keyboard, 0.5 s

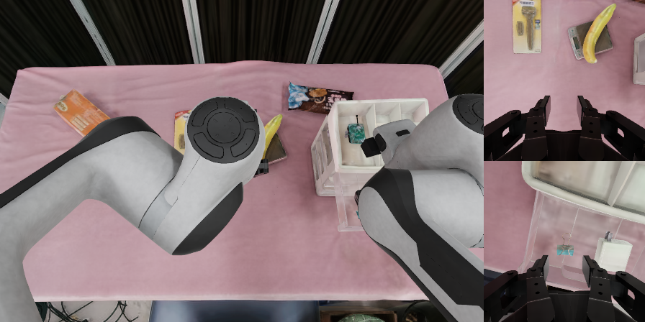R 277 636 163, 1 100 -5, 96 1 28, 42. L -20 586 206, -1 98 21, 100 0 4, 34. Camera 849, 0 93 37, 100 0 0

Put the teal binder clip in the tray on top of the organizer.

R> d1 f46 s3 e1 x1
